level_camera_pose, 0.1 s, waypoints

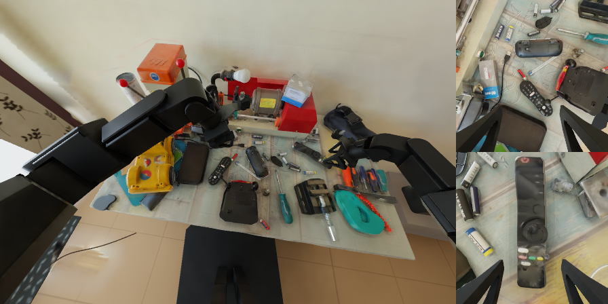R 427 531 281, -33 91 26, 62 0 78, 63. L -2 360 261, 40 91 12, 29 0 -96, 66. Base. Camera 594, 1 87 49, 100 -1 0
R607633320467591526562500578063 L500590315540591512529500404066 B500500500

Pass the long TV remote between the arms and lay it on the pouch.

R607634320467591527562499578064
